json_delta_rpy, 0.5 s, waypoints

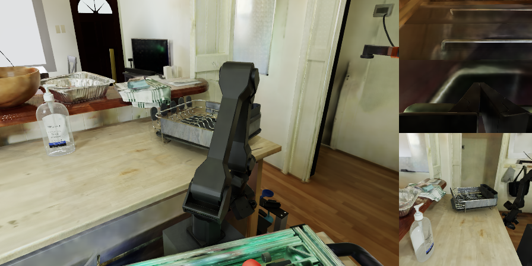R 170 -201 -126, 34 -1 -94, 1 100 0, 0. Camera -337 258 451, 75 -54 -39, -58 -81 0

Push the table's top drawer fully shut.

{"arm": {"position": {"x": 33.8, "y": 0.4, "z": -0.7}, "rotation": {"roll": 0.1, "pitch": -5.0, "yaw": -0.1}}}
